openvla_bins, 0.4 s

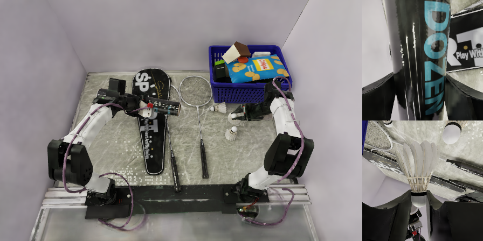R 254 -21 922, -42 21 88, 8 98 -19, 20. L -182 -84 935, 59 -4 80, -17 97 18, 65. Camera 949, 2 -52 -85

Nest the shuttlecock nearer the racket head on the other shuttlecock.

147 140 126 79 108 195 0 128 128 128 128 128 128 74
